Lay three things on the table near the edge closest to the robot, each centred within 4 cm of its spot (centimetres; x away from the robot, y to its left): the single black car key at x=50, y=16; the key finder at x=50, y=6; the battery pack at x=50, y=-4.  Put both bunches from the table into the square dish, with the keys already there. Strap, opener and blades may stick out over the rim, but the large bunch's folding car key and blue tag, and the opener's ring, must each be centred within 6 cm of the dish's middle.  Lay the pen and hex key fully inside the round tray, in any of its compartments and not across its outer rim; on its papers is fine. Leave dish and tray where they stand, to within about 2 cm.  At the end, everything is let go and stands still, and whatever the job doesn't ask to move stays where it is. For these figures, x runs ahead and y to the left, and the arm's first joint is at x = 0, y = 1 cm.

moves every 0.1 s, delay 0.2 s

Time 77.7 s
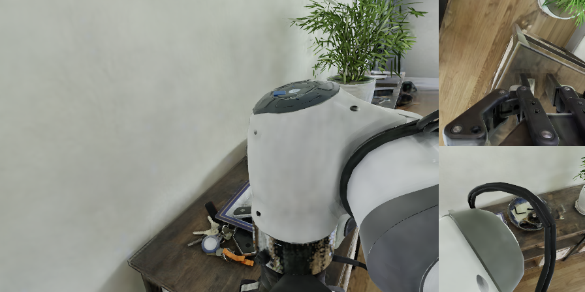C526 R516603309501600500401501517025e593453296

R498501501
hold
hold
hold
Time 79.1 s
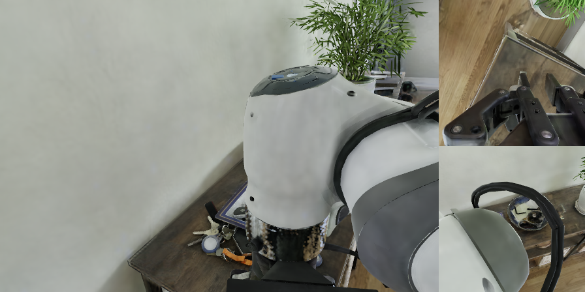C526 R512598312498600501401498511025e595452297

R504485516499476497500
R503489517500475497500
R502491517500474497500
R501492517500473497500
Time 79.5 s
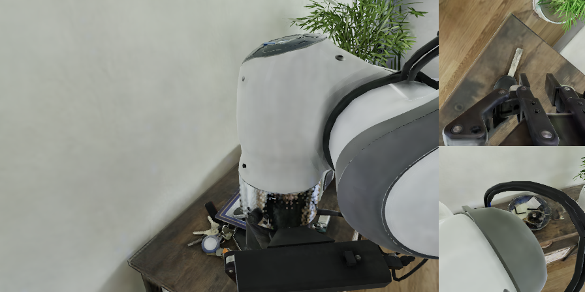C526 R511594317498600500400498491025e598450298

R500493518500473497500
R499495518500473497500
R498496519500473497500
R498497518500473497500
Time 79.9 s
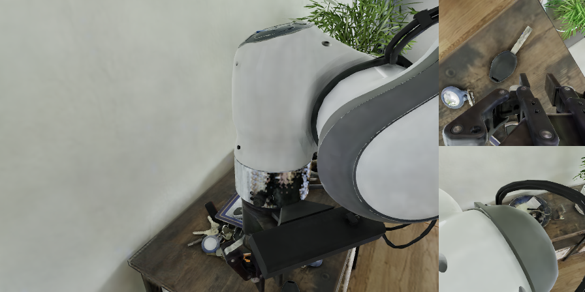C526 R510592323498600500408498462025e598451301

R498498518500473497500
R498498518500473497500
R498498518500473497500
R497497518500473497500
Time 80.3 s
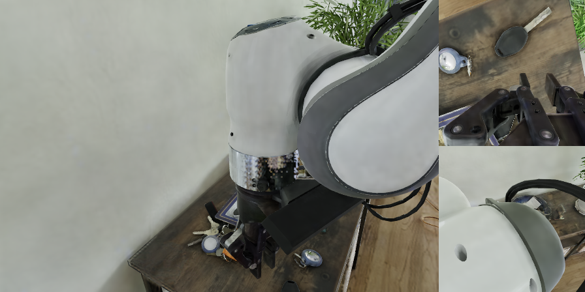C526 R509591329498600500420498441025e598452304

R497497517500474497495
R498497515500477497495
R499498512500481497495
R500499507500487497500
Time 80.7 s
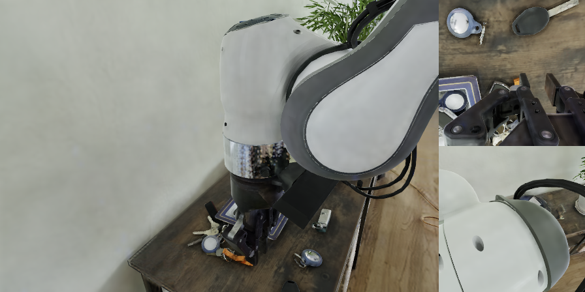C526 R507590335498600500441499419021e598453307

R501499506500489498500
R501499505500489498500
R501498507500488497500
R501498508500487497500
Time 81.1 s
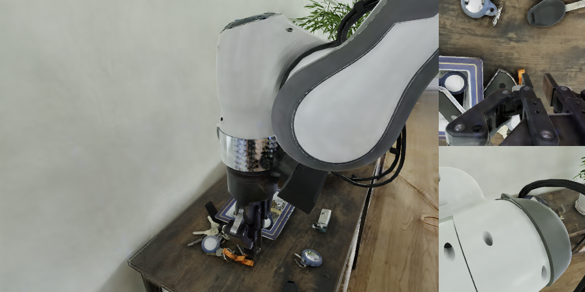C526 R506590338498600500451499413020e598454309

R501498506500490497500
R501499503500493497500
R502499501500496497500
R503499499500498497500
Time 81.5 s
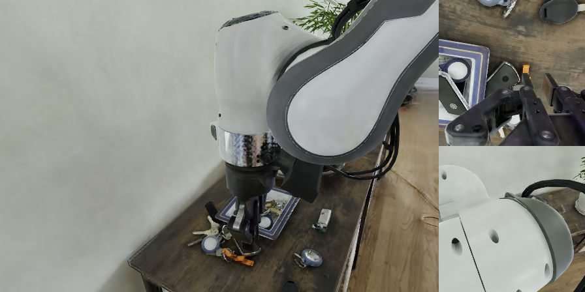C526 R506590340498600500460499408020e598454310

R503499499
R504499499
R503499499
hold
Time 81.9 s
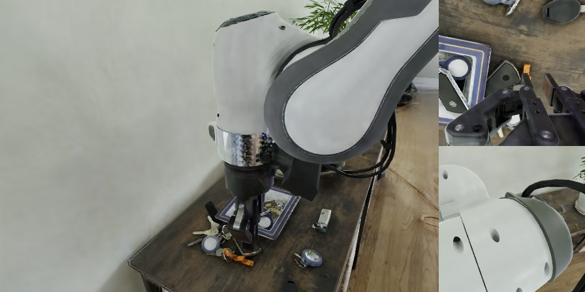C526 R506589340499600500463500407020e597455311

hold
hold
hold
hold
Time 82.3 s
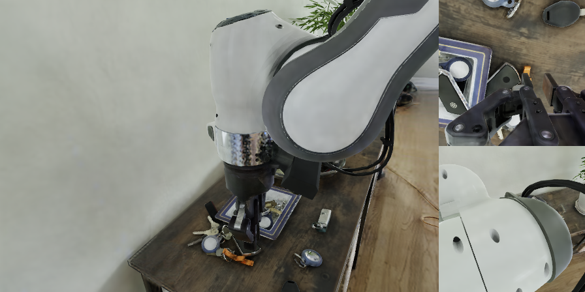C526 R506589340501600500463500407020e597455311

R503510499
R505520498
R505520498
R504521499
R502519500
R500519502501502503500
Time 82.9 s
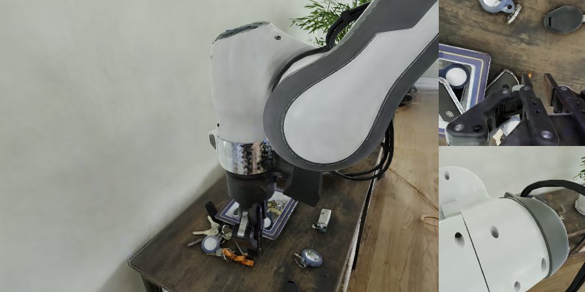C526 R508593339503600499464500407020e596456312

R500518502501502503500
R500514502501502503500
R499513502502502503500
R499511503502502503500
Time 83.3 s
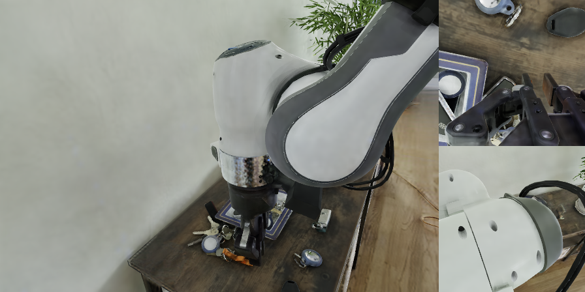C526 R508598339503600498464499407020e594458313

R499511503502502503500
R499511502502502503500
R499512502502502502500
R499510501502502502500
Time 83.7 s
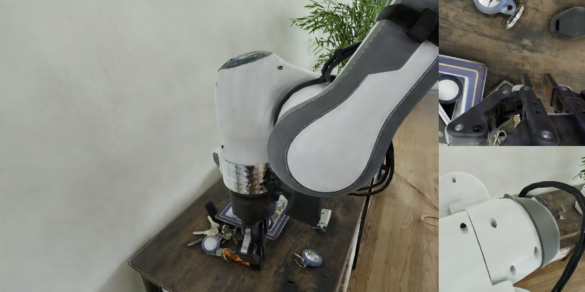C526 R508601339502600498464499407020e593460314

R498507501502502502500
R497504502502501503500
R496502502502501503500
R497501502502501503500
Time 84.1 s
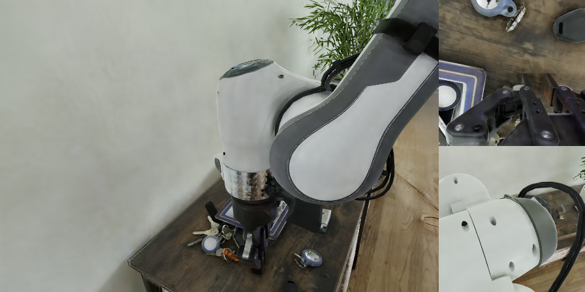C526 R509603339503600498464499407020e592461315

R497501502502501502500
R499502501
hold
hold
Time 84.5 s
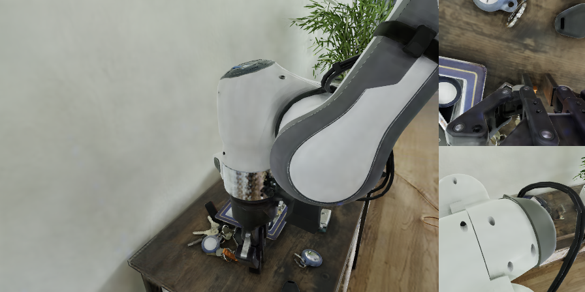C526 R508604340501600499463500407020e592461314

hold
R502500500
hold
hold
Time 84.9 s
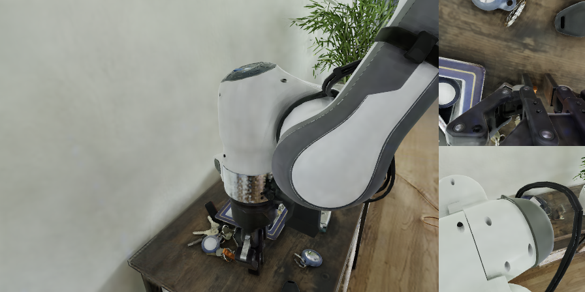C526 R508604339501600500463500407020e591461314

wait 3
R500499500
R498499499
R497499499
R495499498
R495499498500500500480
R495499498500500500480
R496499499500500500482
R496499500500500500491
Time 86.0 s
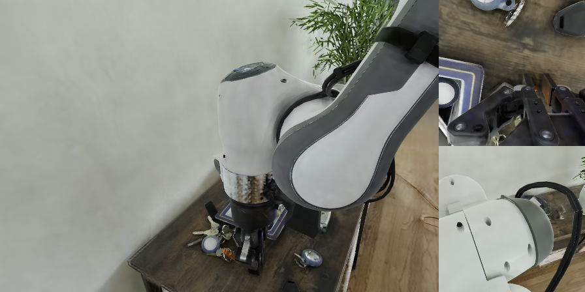C526 R508604339501600500463500407010e591461314

R496499500500500500491
R496499500500500500491
R496499500
R497499501
R498500501
hold
